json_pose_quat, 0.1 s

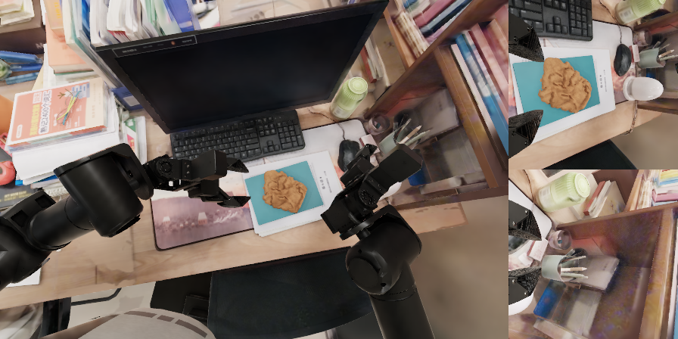R 491 -408 214, 69 -49 -53, -58 -82 0, 35. L 366 -89 161, 18 -68 -71, -97 -25 0, 64. Camera 250 -125 780, 25 4 -97, 18 -98 1
{"right": {"position": [0.491, -0.408, 0.214], "rotation": [0.148, 0.834, -0.263, 0.463], "gripper": 0.035}, "left": {"position": [0.366, -0.089, 0.161], "rotation": [0.234, 0.731, -0.565, 0.303], "gripper": 0.064}}

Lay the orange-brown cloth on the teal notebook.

{"right": {"position": [0.491, -0.407, 0.214], "rotation": [0.147, 0.834, -0.263, 0.463], "gripper": 0.036}, "left": {"position": [0.355, -0.062, 0.170], "rotation": [0.234, 0.732, -0.564, 0.302]}}
